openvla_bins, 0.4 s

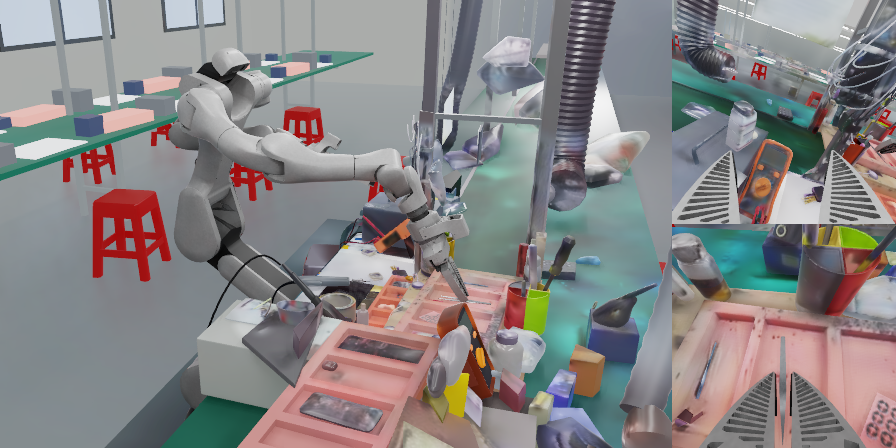R 330 184 1699, 49 85 19, -24 34 -91, 18. L 112 -138 2178, 89 43 -15, -18 3 -98, 119. Camera 859, 0 -94 -34

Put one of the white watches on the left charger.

127 127 128 128 128 128 43 128 128 128 128 128 128 252
